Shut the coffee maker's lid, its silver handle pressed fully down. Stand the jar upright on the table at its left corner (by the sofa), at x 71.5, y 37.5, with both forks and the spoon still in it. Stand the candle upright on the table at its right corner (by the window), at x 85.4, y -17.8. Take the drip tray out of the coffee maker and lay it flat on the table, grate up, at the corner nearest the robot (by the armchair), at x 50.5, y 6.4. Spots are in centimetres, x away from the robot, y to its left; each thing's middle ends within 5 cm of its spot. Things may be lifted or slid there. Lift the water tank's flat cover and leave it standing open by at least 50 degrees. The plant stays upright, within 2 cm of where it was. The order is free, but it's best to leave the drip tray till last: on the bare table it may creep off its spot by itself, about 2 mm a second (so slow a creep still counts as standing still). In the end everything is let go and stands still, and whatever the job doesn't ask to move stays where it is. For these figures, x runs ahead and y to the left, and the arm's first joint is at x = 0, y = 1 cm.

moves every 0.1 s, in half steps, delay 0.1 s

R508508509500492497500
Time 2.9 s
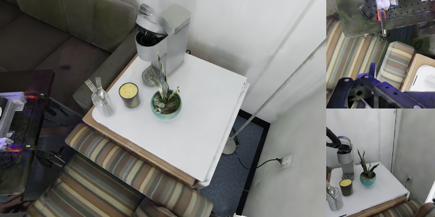C563 R388608296476596510517494598088e296505324

R518516516498484496500
R529528529498476493500
R535534531498468493500
R536536532499466492500
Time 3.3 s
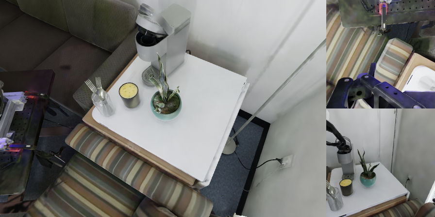C563 R393611300478597506502494600088e298505324

R538536533499466492500
R537536535499468492500
R537538535499468492500
R537538535500466490500
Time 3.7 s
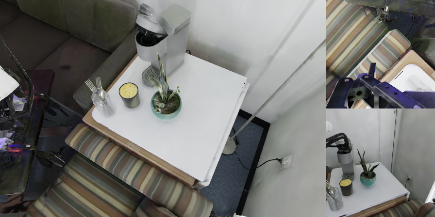C563 R400619308483599500476496597088e303504323

R538538533501466488500
R537542535503468490500
R538544536504468488500
R537546537507470488500
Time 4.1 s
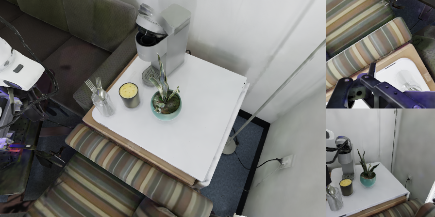C563 R408627315491600498452498587088e309503322

R534546538507472488500
R531548535510472487500
R534550535511474486500
R529552531514478485500
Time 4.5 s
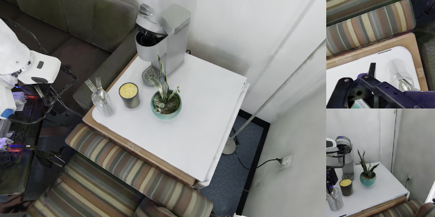C563 R416637323501600502433499574088e319503323

R528554533514478485500
R526556532516480485500
R524550528515486486500
R517532518512492491500
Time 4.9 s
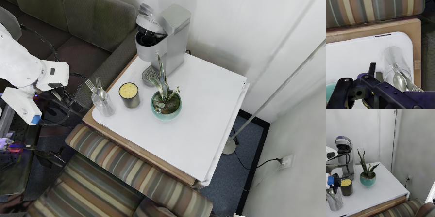C563 R421648330510599513423499563088e330504325

R514524515510494493500
R510524513510494493500
R509528512509494492500
R510522510506496492500
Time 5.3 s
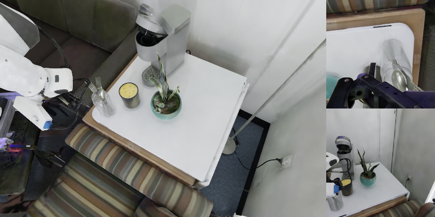C563 R423654333514597521419499559088e338505329

R508512509506498495500
R506512505505498496500
R505512506504496498500
R505514506505496496500
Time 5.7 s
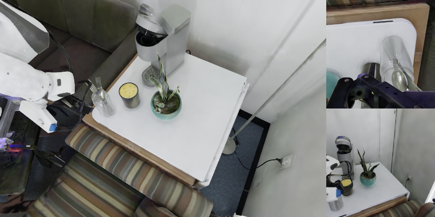C563 R424657334517595525418499557088e343507332

R505512506505498496500
R506512505
R505506504
R502502504
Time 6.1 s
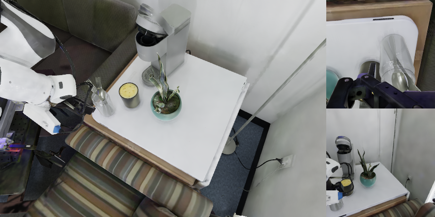C563 R425660335518594528417499556088e346508333

hold
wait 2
R508520509
R517538518
R524554525
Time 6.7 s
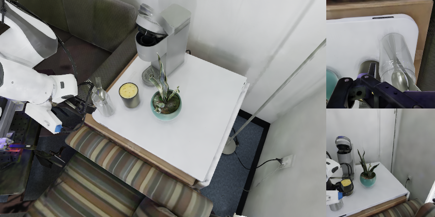C563 R425662337518594528417499556088e348509334

R527552525
R524536525
R522526524
R519520524
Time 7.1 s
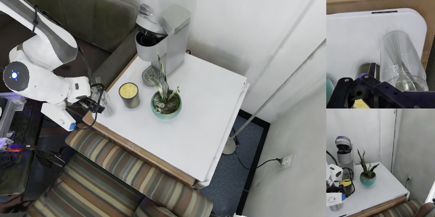C563 R430671342518594528417499556088e359516340

R519518524
R510512513
R506506505
R503504502
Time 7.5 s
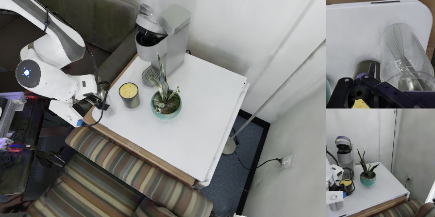C563 R433674346518594528417499556088e363518342

R503504502501498498460
R503504502501498498460
R502502501500500500460
R502500501500500500460
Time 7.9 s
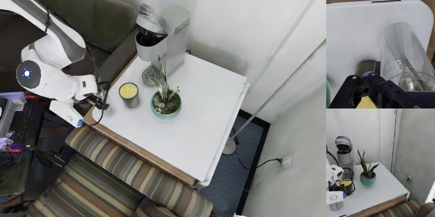C563 R433674346519594528417500556075e363519342

R502492501500500500460
R502484501500500500460
R502468501
R500458500
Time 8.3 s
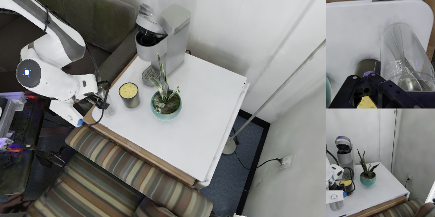C563 R434673346519594528417500556075e362518342

R497472500
R497492500
hold
hold
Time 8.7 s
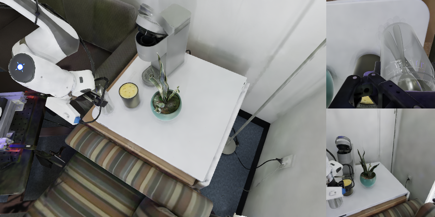C563 R433669346518594528417500556075e358515340

R504496501
R502496501
hold
hold
hold
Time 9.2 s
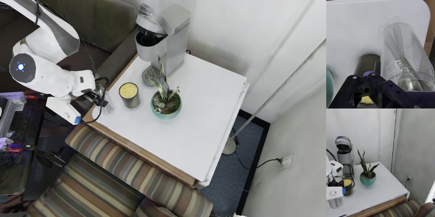C563 R433668346519594528417500556075e358515341

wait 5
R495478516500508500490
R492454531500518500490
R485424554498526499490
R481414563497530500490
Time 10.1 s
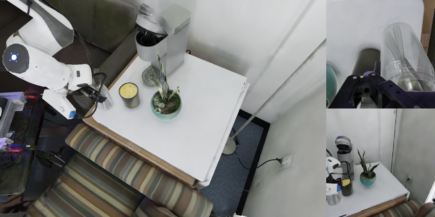C563 R433662351522594527423499564074e352512340

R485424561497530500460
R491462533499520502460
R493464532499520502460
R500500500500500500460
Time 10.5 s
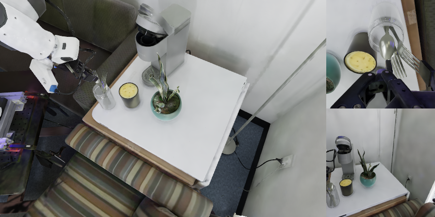C563 R430648362526594523436499577042e338506337

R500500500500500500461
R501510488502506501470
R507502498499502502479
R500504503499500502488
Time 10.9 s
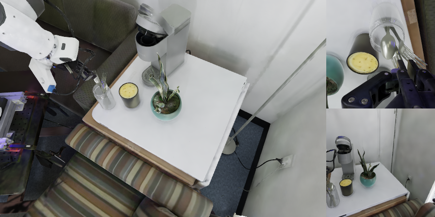C563 R430647362526594523438499578007e338506337

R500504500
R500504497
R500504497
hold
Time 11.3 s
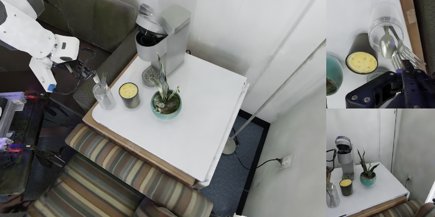C563 R430648362526594523438498578000e338506337

hold
hold
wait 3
R494506491500502500540
R488512479500504500540
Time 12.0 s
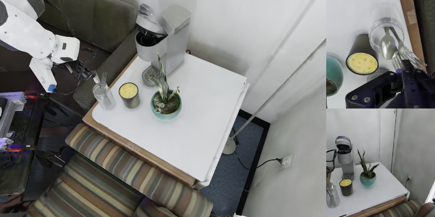C563 R430648362526594522438499578001e338506337

R483516472500504500540
R483514475500504500540
R485514476500504500540
R485514476498504499540
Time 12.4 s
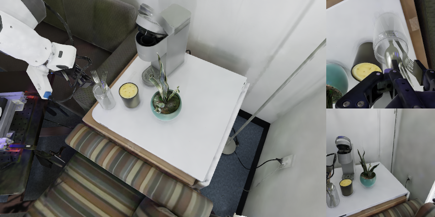C563 R427651356526594521440499580033e339506337

R487518478498504499540
R487522480500504500540
R494534485500504500533
R501540488500504500524
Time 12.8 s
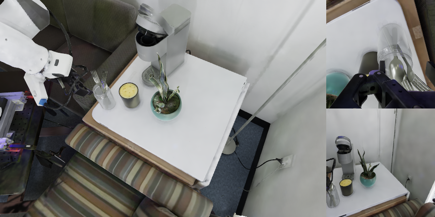C563 R424655352527594519443499582068e342507339

R510546500500502500516
R515548506501500498507
R518546513
R519548512
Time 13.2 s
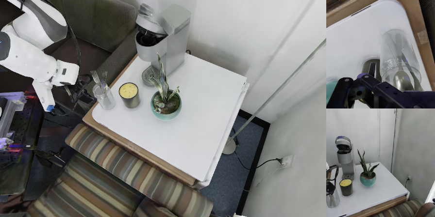C563 R426665351527594519444499583088e351512344

R521538515
R524530518
R524522518
R522522517
